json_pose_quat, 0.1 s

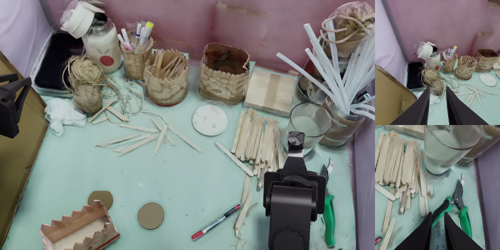R 423 -201 84, 59 -20 -78, -2 -97 23, 17. L 440 293 272, 92 -17 -35, -18 -98 0, 22. Camera 105 -44 812, 49 8 -87, 17 -99 0
{"right": {"position": [0.423, -0.201, 0.084], "rotation": [0.113, 0.944, 0.024, 0.309], "gripper": 0.017}, "left": {"position": [0.440, 0.293, 0.272], "rotation": [0.053, 0.819, -0.074, 0.566], "gripper": 0.022}}

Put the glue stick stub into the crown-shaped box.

{"right": {"position": [0.388, -0.241, 0.062], "rotation": [0.042, 0.940, -0.024, 0.337]}, "left": {"gripper": 0.024}}
